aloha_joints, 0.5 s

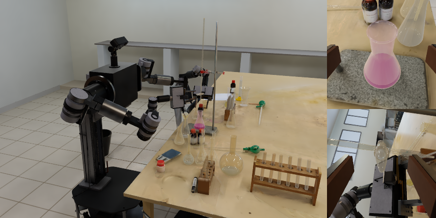R joints -29 108 2 -88 157 -62 -18, 476 200 272, 74 68 0, 9 -10 -99, 47. L joints 18 45 -29 -98 -112 63 39, 509 287 167, 8 -81 -58, -99 -10 0, 73. Camera 951 -1674 874, -32 88 -34, 94 35 0
[0.309, 0.781, -0.506, -1.713, -1.962, 1.098, 0.685, 0.99, -0.504, 1.892, 0.028, -1.537, 2.745, -1.077, -0.319, 0.63]

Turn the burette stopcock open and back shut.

[0.309, 0.781, -0.506, -1.713, -1.962, 1.098, 0.685, 0.99, -0.547, 1.882, 0.072, -1.607, 2.739, -1.107, -0.406, 0.89]
